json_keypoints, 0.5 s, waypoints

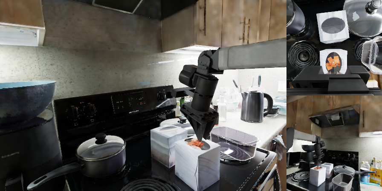R 391 -105 152, 30 -9 -95, -29 -96 0, 23. Camera 205 351 372, 70 -70 -15, -71 -70 -5
{"arm": {"points": [355.0, -93.9, 265.9, 396.9, -84.5, 151.8, 384.4, -125.4, 151.9]}}

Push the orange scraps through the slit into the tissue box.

{"arm": {"points": [361.6, -93.9, 227.3, 405.4, -84.4, 113.9, 392.8, -125.6, 113.8]}}
